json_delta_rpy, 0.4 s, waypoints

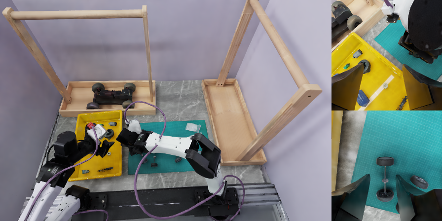R 238 61 74, 53 17 -83, 32 -95 1, 44. L 224 184 227, 71 -60 -35, -69 -70 -19, 66. Camera -156 -49 972, 57 -3 -82, -5 -100 1

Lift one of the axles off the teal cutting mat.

{"right": {"position": {"x": 0.8, "y": -1.2, "z": -19.5}, "rotation": {"roll": 0.1, "pitch": -0.1, "yaw": 0.0}, "grip": 0.33}, "left": {"rotation": {"roll": -0.1, "pitch": -0.1, "yaw": 0.1}}}
